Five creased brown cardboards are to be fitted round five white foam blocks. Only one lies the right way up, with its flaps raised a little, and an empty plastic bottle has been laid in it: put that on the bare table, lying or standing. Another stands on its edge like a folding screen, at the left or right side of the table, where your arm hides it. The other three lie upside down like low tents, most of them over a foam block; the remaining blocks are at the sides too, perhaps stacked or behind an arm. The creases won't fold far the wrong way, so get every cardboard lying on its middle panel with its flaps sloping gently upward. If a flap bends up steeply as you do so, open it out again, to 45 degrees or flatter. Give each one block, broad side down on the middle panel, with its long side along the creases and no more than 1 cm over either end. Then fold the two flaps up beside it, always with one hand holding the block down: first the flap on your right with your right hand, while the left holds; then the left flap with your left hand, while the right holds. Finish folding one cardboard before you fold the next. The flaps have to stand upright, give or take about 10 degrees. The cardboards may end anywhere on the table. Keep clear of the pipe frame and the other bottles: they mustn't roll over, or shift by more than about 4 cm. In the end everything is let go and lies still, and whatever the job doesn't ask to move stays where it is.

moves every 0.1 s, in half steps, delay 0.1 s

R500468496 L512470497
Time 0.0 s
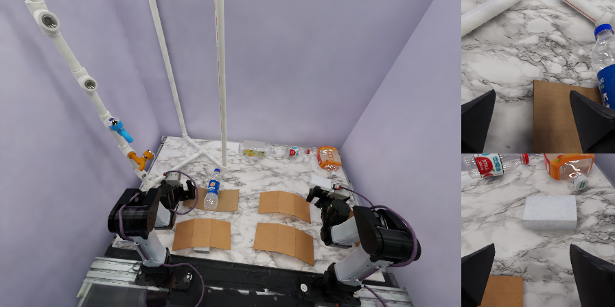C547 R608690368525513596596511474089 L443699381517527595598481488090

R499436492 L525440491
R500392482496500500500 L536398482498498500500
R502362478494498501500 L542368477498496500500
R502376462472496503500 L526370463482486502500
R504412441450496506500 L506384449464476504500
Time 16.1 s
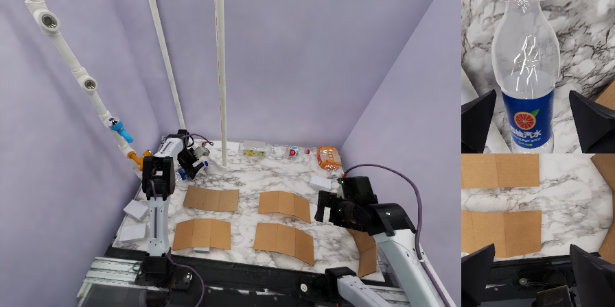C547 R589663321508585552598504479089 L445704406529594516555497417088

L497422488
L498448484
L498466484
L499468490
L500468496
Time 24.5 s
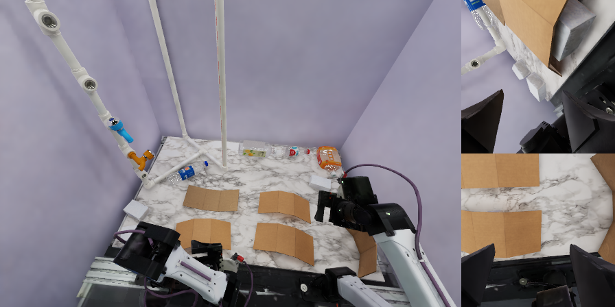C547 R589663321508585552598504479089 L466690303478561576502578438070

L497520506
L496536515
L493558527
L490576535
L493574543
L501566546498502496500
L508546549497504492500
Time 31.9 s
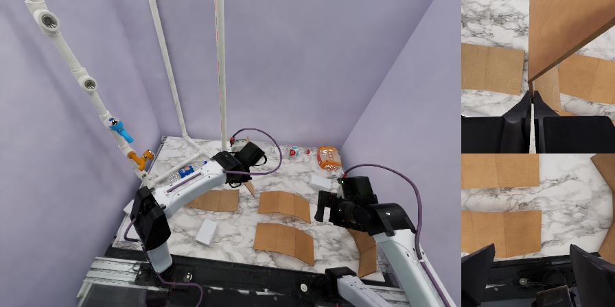C547 R589663321508585552598504479089 L511659367513573567598479503003

L585552537487480435499
L585554537487480435499
L583550539488478433499
L585548541490478433499
L585548541490478433499
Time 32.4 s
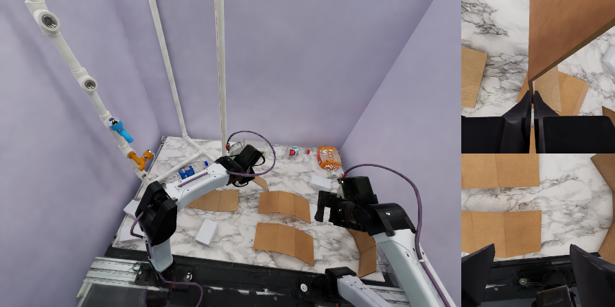C547 R589663321508585552598504479089 L521668373524571567585452520003

L583548541490480433499
L581548543492480432499
L579548541492480432499
L579548541492480432499
L579546541494480430499
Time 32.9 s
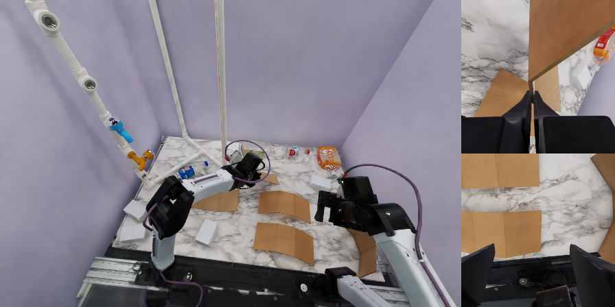C547 R589663321508585552598504479089 L531679381534565569562430535003

L577546540494478430499
L571544538494480432499
L566536533495482438499
L557522524498488448499
L546516513499494458499
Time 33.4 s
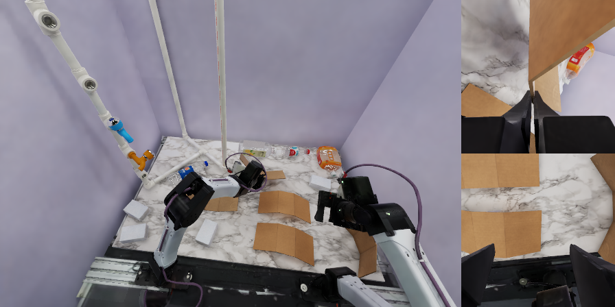C547 R589663321508585552598504479089 L541691389540556573532417546003

L535514508500498466499
L528516503501500472499
L524522499500502478499
L519520494500504482499
L515520490498506486499
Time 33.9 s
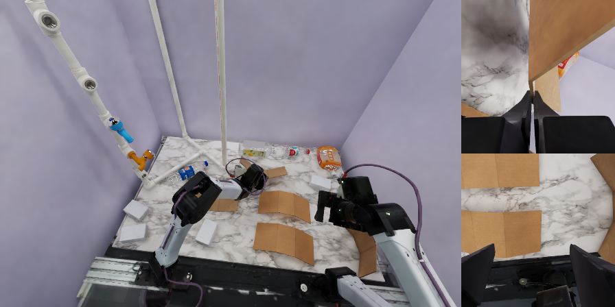C547 R589663321508585552598504479089 L544695392542550575518414548003

L513518489501506488499
L513522489499508490499
L513528487499508492499
L510530485499508494499
L510522485499508494499
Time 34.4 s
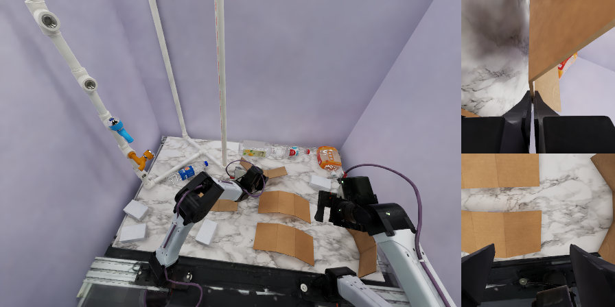C547 R589663321508585552598504479089 L545697393543549576515413547003

L510516485499508494499
L511510487499508492499
L511510487499508492499
L510510485499508494499
L510512485497508494499
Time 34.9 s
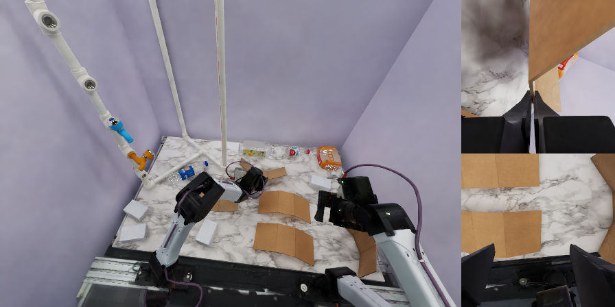C547 R589663321508585552598504479089 L545698392544548576514413547003

L509508489498506496499
L509502491498506496499
L505502493
L502502496
hold
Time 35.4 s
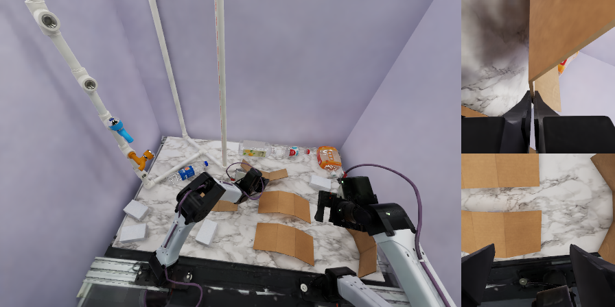C547 R589663321508585552598504479089 L546699391547548574514413547003

hold
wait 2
L498504502500498502514
L498506502500498502512
L498518498500498502523
L497528494500498502513
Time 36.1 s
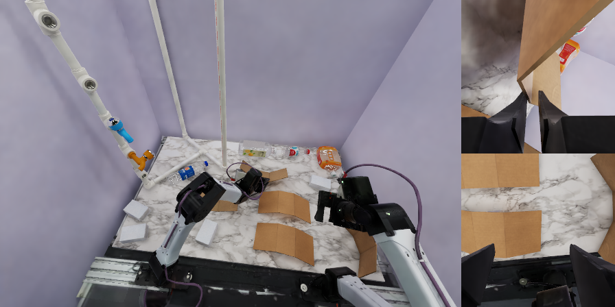C547 R589663321508585552598504479089 L546699391548548574514413547015

L494530483500498502511
L491522473
L490504467
L492486469508496495500
L493456475509496493500
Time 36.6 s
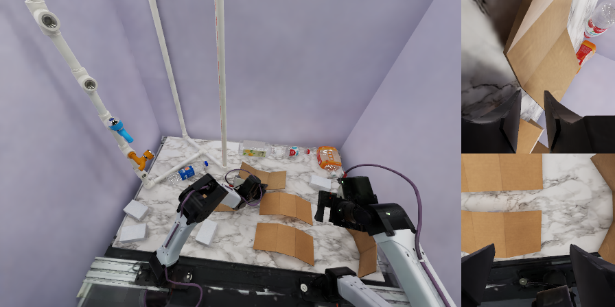C547 R589663321508585552598504479089 L544708385547552571517416551027

L493436475509496495500
L483424470508502501500
L474412469511504507500
L454420463512514517500
L439436455511522529500
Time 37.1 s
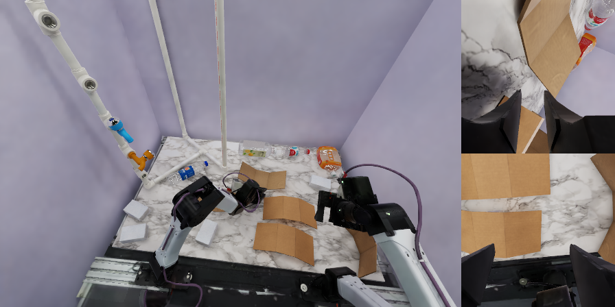C547 R589663321508585552598504479089 L541704377548552571518415549027

L450460463509520527500
L445472458508526531508
L437478457508528535508
L439484462506524534506
L437472459508528533513
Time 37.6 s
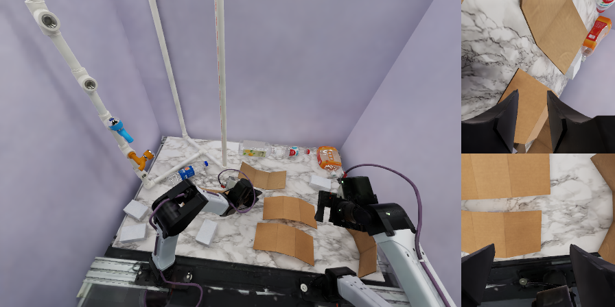C547 R589663321508585552598504479089 L531699368549557566538418543034

L437468457510530535512
L439480459506526534509
L433478455506528536512
L430480451506530538512
L435488457504526534508
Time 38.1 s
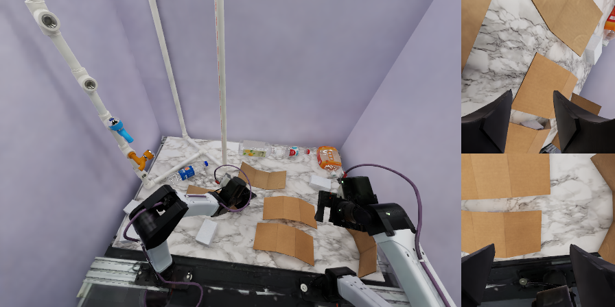C547 R589663321508585552598504479089 L522694361548563561557425533053

L428486452504528538512
L424486450506530540512
L432492453504526536509
L424490450504528538512
L422492446504530540512
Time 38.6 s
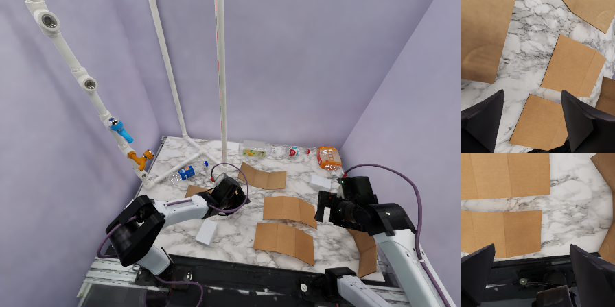C547 R589663321508585552598504479089 L512691352545570556574436520070

L428498454502526536509
L424496448502528538510
L419500445503530542509
L428502452502526536507
L422502448502528538500
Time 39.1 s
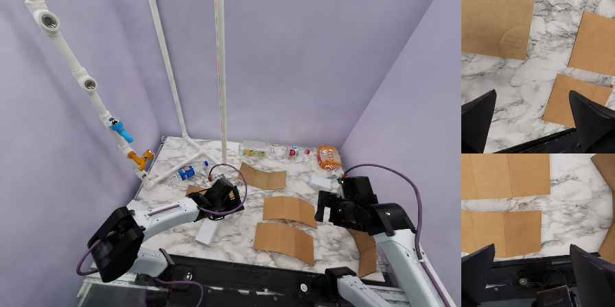C547 R589663321508585552598504479089 L502690344540576551586450506088

L415506445505530542500
L426508452502526538500
L420512449505526542500
L416514447505528544500
L424516454504524540500
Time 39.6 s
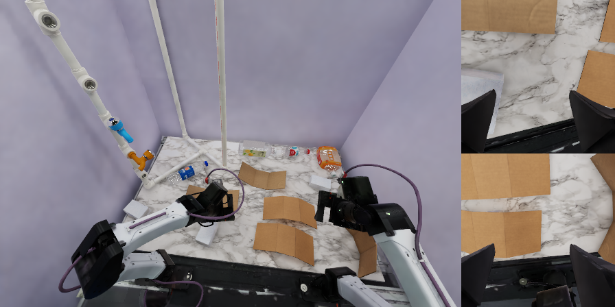C547 R589663321508585552598504479089 L491690335534582546594466492089

L424516454504524538500
L431516461506522536500
L433518461506522536500
L438516467506518532500
L445512474505516528500
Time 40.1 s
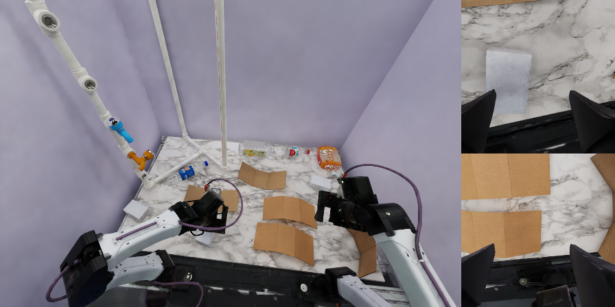C547 R589663321508585552598504479089 L482693327526586543596482478089

L451510479505512524500
L456508483504510522500
L460506486504508520500
L462506488504508518500
L464506488504508518500
